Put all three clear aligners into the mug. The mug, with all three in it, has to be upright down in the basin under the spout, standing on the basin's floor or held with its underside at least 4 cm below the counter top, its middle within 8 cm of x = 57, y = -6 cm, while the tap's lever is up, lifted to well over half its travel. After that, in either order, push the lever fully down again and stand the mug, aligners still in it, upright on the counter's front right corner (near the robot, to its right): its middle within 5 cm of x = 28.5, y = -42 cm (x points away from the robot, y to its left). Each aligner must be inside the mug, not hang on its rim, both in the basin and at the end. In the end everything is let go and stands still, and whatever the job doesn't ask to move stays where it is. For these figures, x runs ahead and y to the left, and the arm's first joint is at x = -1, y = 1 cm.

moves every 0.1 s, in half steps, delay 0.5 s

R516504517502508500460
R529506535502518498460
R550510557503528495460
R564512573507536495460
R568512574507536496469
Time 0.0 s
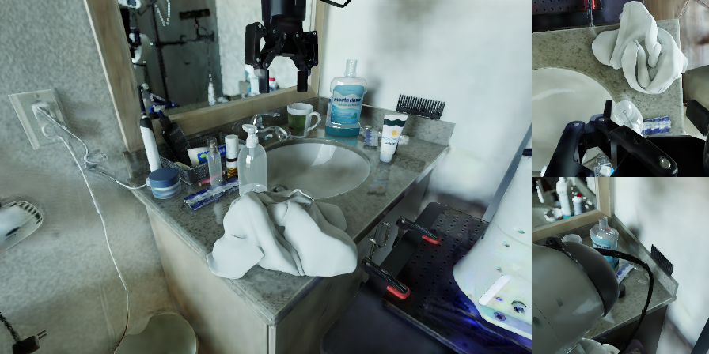C531 R512536375503598479423489438088e615448332

R572512573509538496479
R574510573511538496488
R571510567511536496500
R573510569511538496500
R573510571511538496500
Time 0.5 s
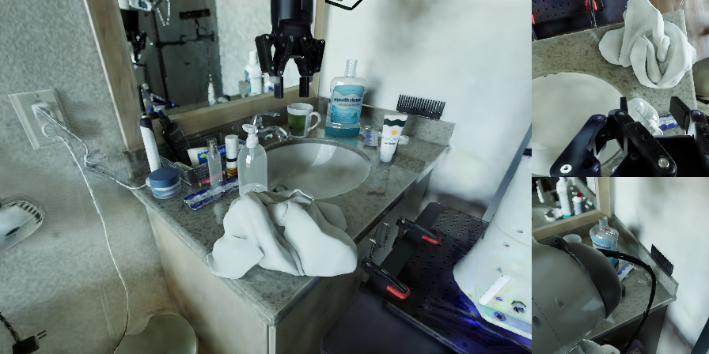C531 R518538384503598479414491450047e615448332

R571510569509536496500
R571510569509538496500
R571510571509538494500
R569510568509538494500
R571512569511538494500
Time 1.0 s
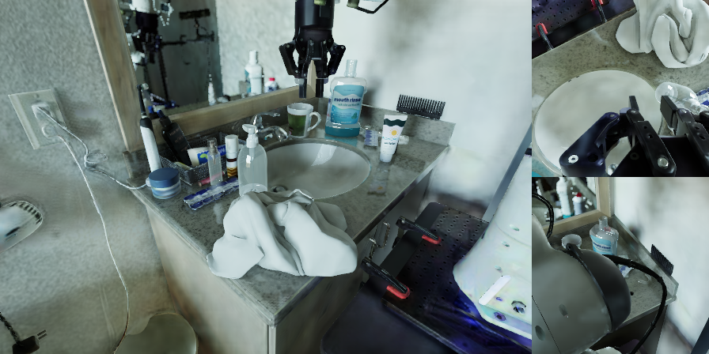C531 R530540397501598482405496470035e617448331

R571512571511538494500
R567512570509536494500
R569514570509536494500
R568514574509536494500
R568518576509536494500
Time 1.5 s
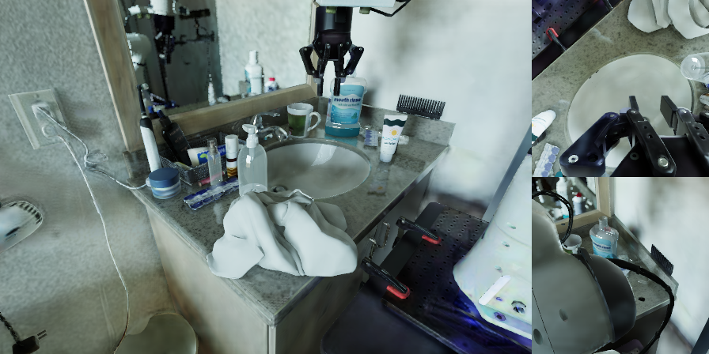C531 R541542409501599485400500492035e618448331

R571520578507538493500
R571522580507538493500
R571520580507538493500
R571520580507538493500
R571518580507538493500
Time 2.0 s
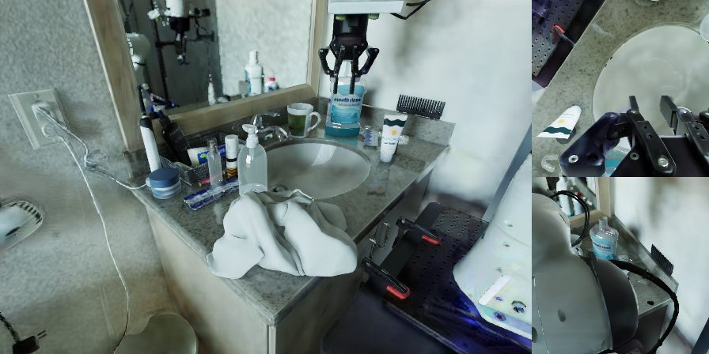C531 R553544422500599489401502515035e618448332

R567516578507536493500
R567518578507538493500
R569522578509540492500
R561520569507536495500
R562522567507538495500
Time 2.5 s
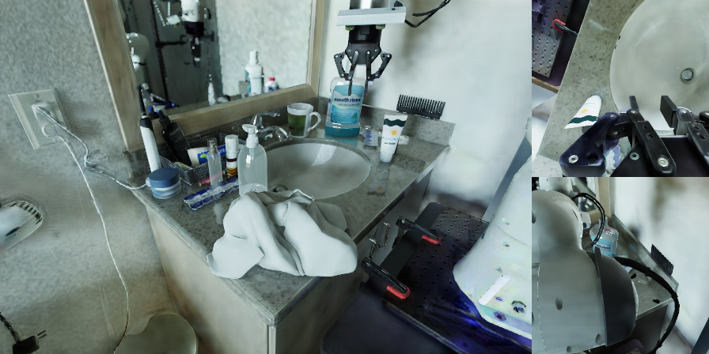C531 R566548434501600491407504538035e616448336

R567522568507542496500
R557518560507536496500
R561522559507536496500
R565526560507538495500
R560524557505534495500
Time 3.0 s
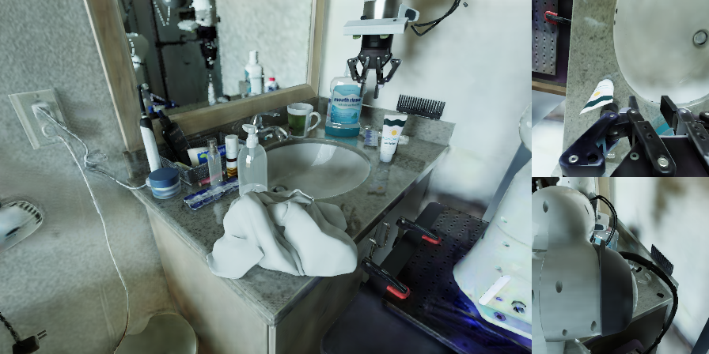C531 R577553445502600494419505558035e615448341

R567528560505534495500
R571532561505534497500
R576534562507536496500
R580540564507538496500
R580542562507542495500
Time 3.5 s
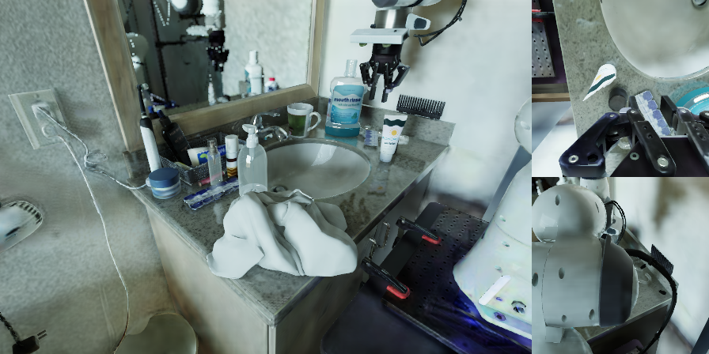C531 R588557454502600498434503575035e614449346

R568536554505536495500
R566538552505540497500
R567540552508546498500
R571546551510552498500
R573550547508554500500
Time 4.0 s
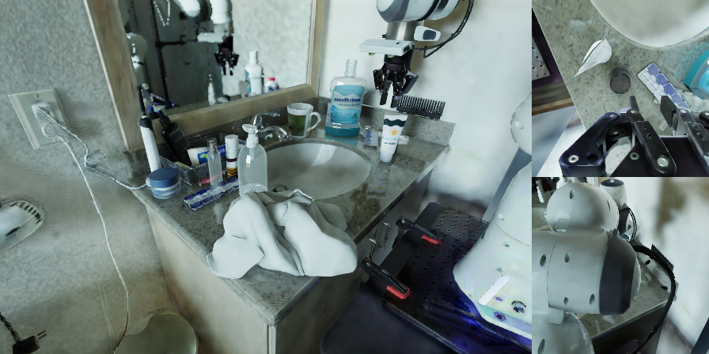C531 R601564463502600501453500588035e613450353

R570560543509554502500
R561564541509552502500
R544552534507540503500
R528550527505526503500
R515546524503514504500
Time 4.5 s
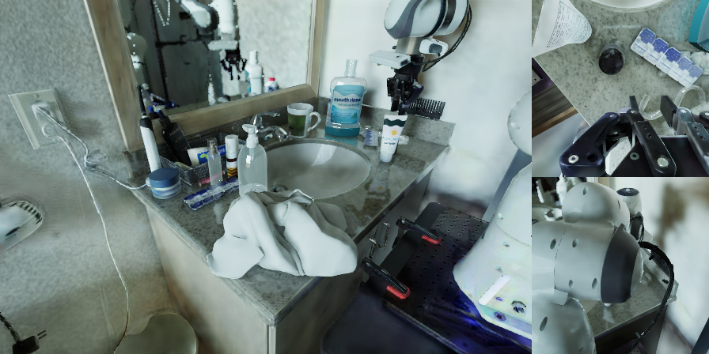C531 R613572470504600504479497598035e613452361

R510542520502508502500
R510538520502506502500
R510532518
R509524516
R509520516
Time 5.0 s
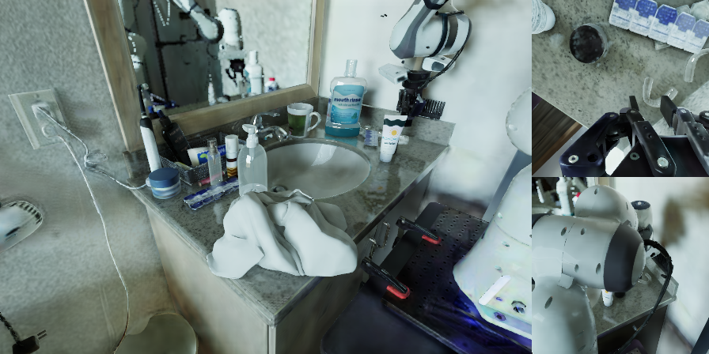C531 R621583474505600506501493600035e612455369

R507518517
R507518517
R507518515
R505512515
R505508513
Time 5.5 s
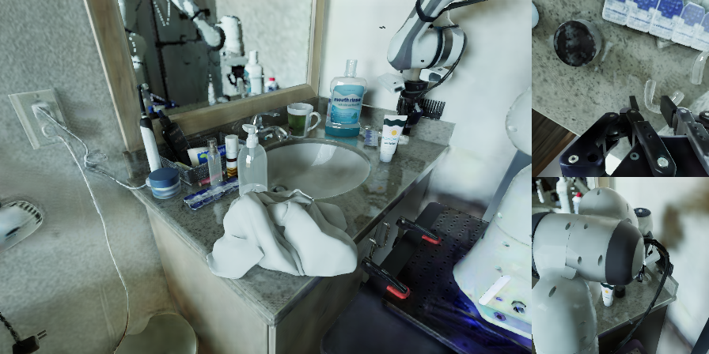C531 R623589475505600507503493600035e611458373

R503502514
R502500512
R502498512
R502498512
R502498510
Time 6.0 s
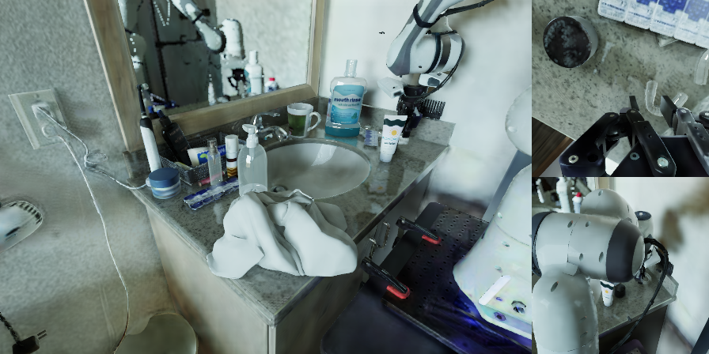C531 R623592475506600507504493600035e611459375

R502500508
hold
hold
hold
hold
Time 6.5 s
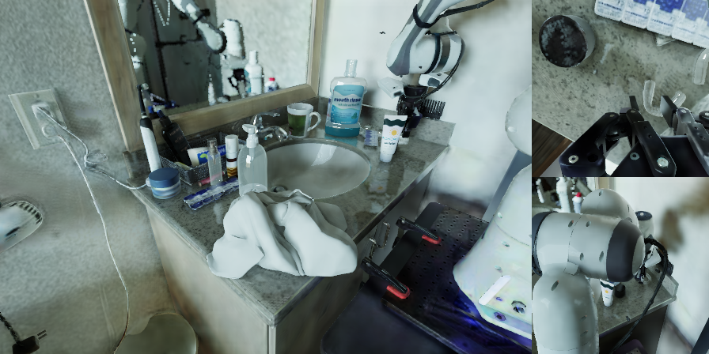C531 R624592476505600507504493600035e611459376

hold
hold
hold
R500510498
R498522500
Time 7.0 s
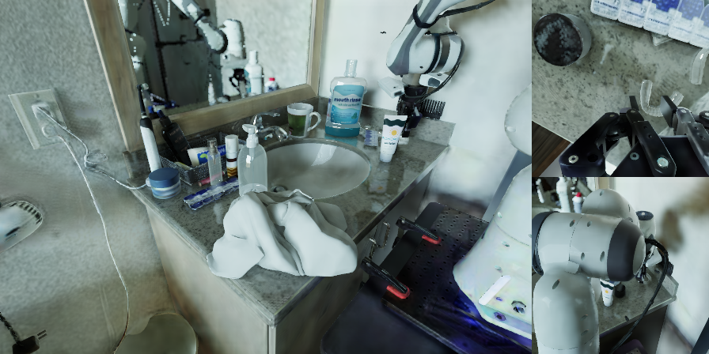C531 R624592477504600507503493600035e611460377

R498528500
R498532500
R500530500
R500526500
R502522500
R500520500
R500514500
R500510500
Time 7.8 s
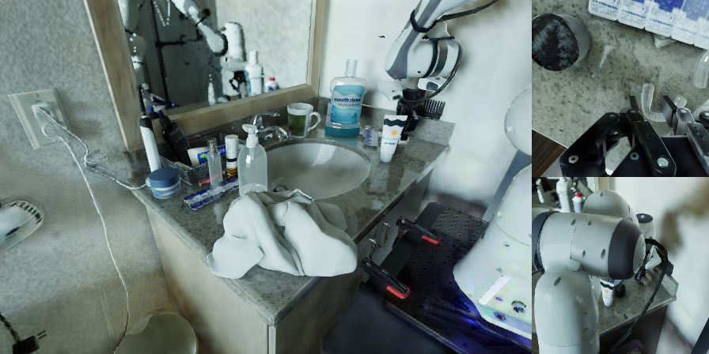C531 R623596477504600507504492600035e610461379

R500510500500500500465
R500510500500500500465
R500510498500500500469
R499504496498500500478
R501500494498500500488
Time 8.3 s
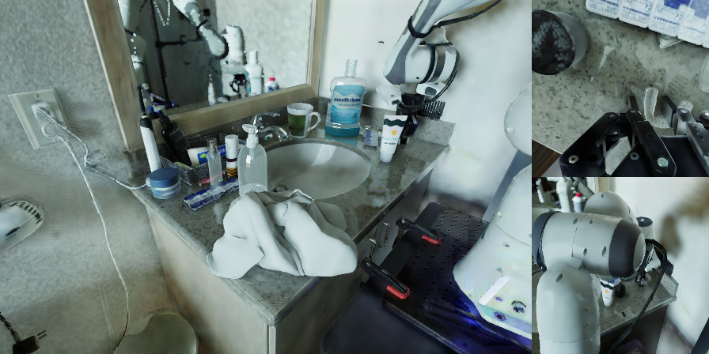C531 R623599477504600508504492600035e610462380

R501500494498500500492
R501500494498500500492
R501500494498500500492
R501500494
R501500494
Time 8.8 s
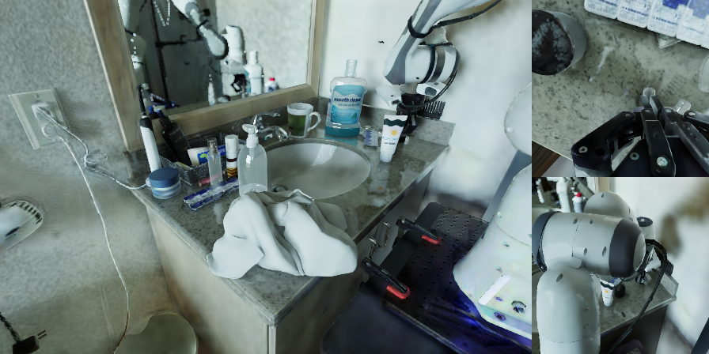C531 R623599477504600508504492600008e610462380

R499500494
R499500494
R499482494
R499466494
R496434493
R496402493
R496380491
R499372486
R501402485
R504438487
R504470489501502494492
R504490489501502494492
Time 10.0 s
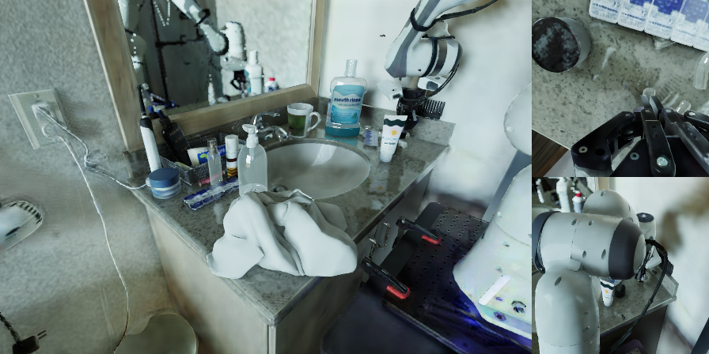C531 R623591477502600506504493600008e611460376

R504494489501502494492
R504494491501502494492
R502494491
R501492494
R501492496
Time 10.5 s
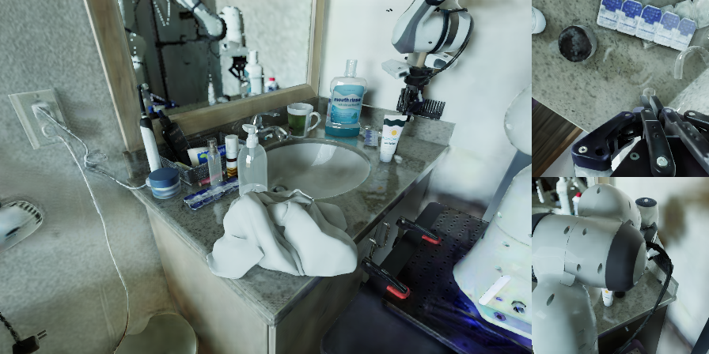C531 R622579477501600507503493600008e613455369

R502494498
R502496500
hold
hold
hold
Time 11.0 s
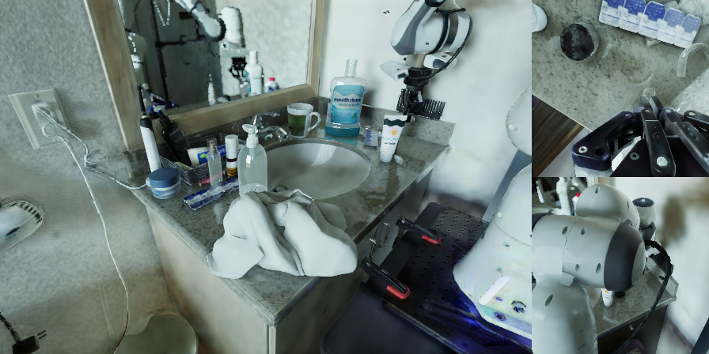C531 R623579476504600507503493600008e612455368

hold
hold
R499502504
hold
hold
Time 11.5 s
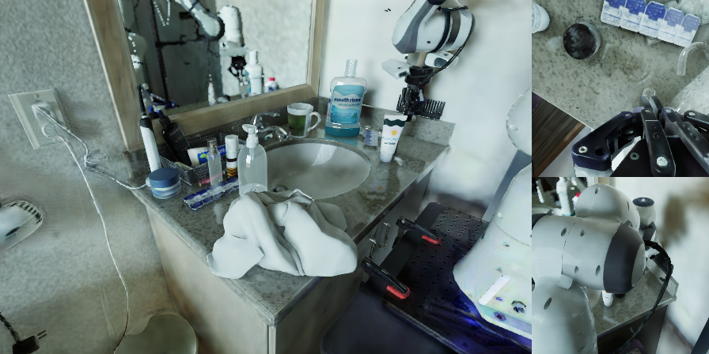C531 R623578475504600508504492600008e612455367

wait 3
R480492484498492498492
R461482467497486496492
R436470456495476495492
R420458447493470495492
R418452445491470496492
R416450449489470496492
R420452455489470496492
R419454461489470496492
R439464469491476498492
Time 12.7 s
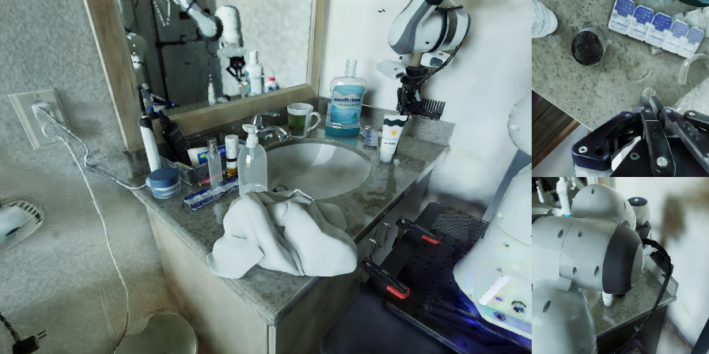C531 R616577473506600507493493600008e612454365

R438464476491476498492
R435462480491476496492
R425458482491474496492
R438462488491480496492
R433462493491476496492
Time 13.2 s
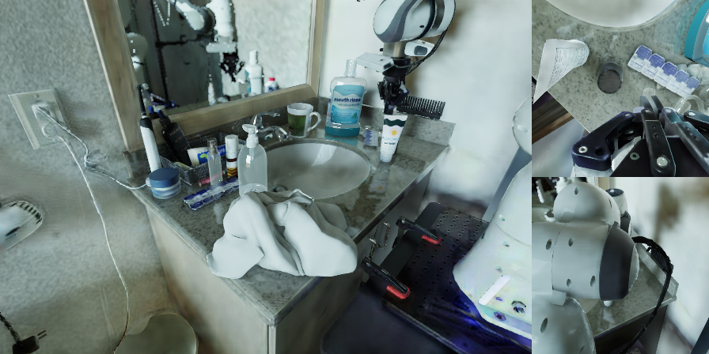C531 R599570466507600504475498597008e611452358

R432462495489472494492
R422460499488466492492
R441468502491474494492
R437474513489472494492
R433480522488470492492
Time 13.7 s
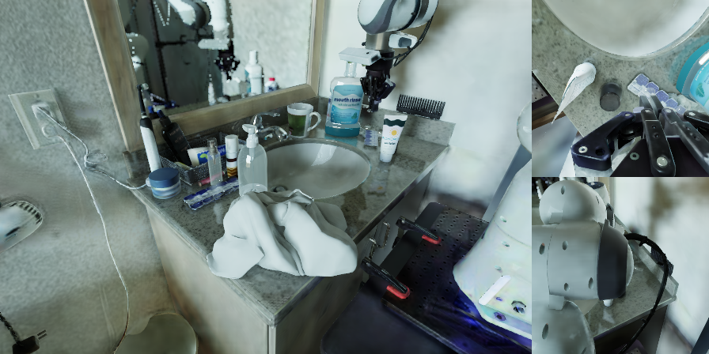C531 R586566463508600502463501593008e609451356

R428482527486468491492
R418486537486464491492
R413490546484462491492
R417494553484464493492
R421498563484464493492
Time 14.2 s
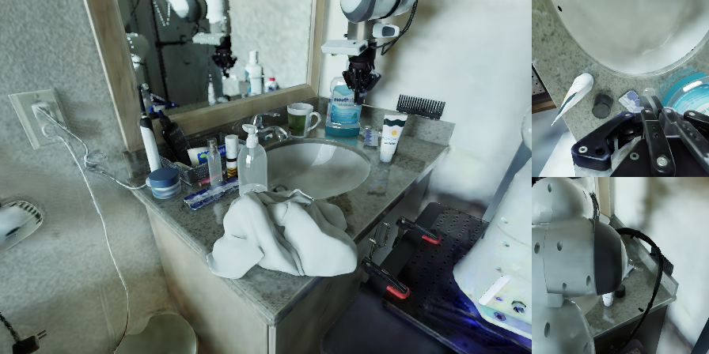C531 R573560462510599500447505584008e606452358

R422504571484464493492
R422506577483464495492
R441506563485474495492
R444510568485476497492
R448512567485476497492
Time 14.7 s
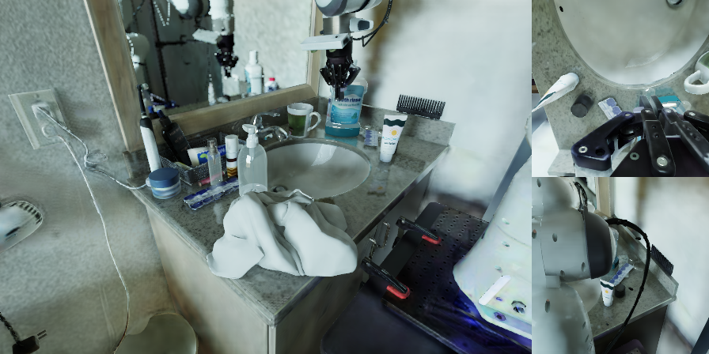C531 R558558468514599498430512570008e599456366

R448510567485476497492
R449510563487478498492
R459508551487482498492
R466508544489484498492
R473506536490488500492
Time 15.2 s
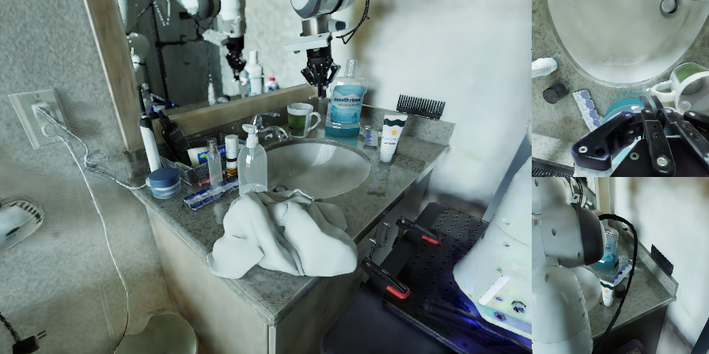C531 R548560478518598495419517556008e591464378

R476504531492488500492
R479502527492490500492
R480502524492490500492
R482502522492492500492
R484502520492492500492
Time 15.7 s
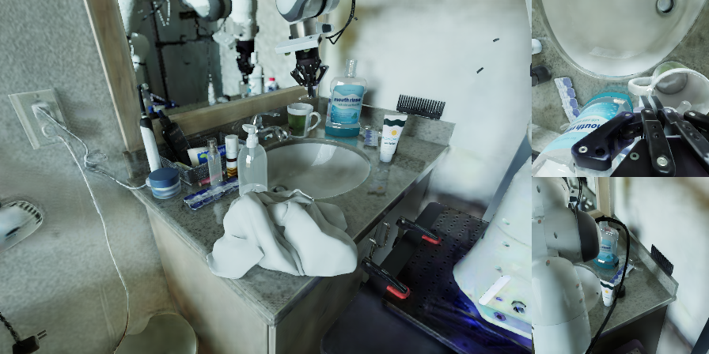C531 R542562487520598493414521547008e585473387

R485502519492492500492
R488502513492494500492
R491500508494496501492
R495500505494498501492
R496498501494498501492
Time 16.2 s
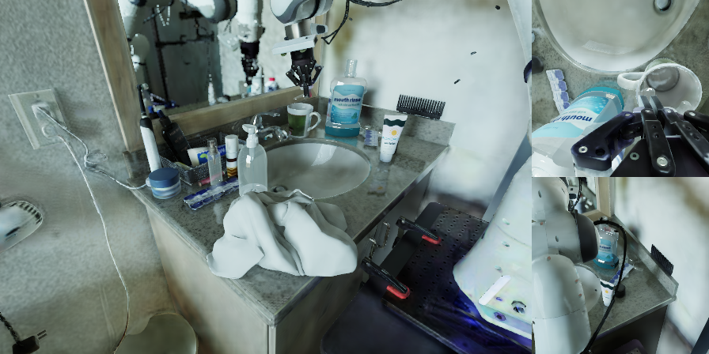C531 R539563491521598493412522542008e582479391

R496496501494498501492
R498498498494498501492
R496498501494498501492
hold
hold
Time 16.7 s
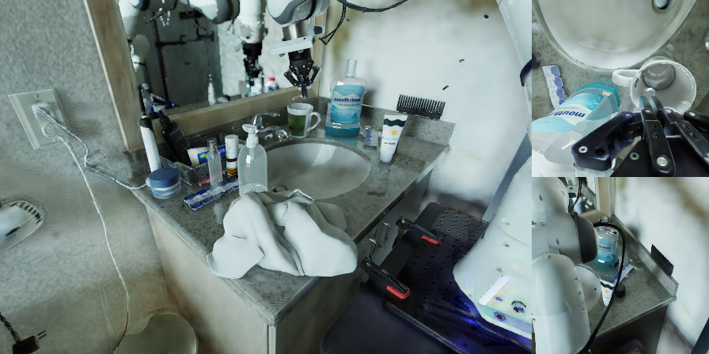C531 R538563492521598493412522541008e581482393

hold
hold
R497500496
R497500495
R499500496
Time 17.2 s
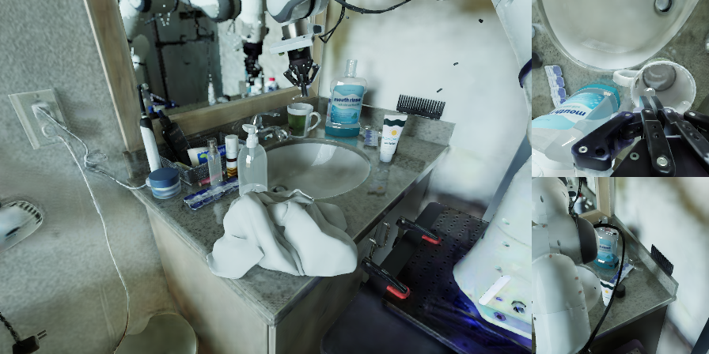C531 R538563492522597490411524539008e581483394

hold
hold
hold
hold
hold
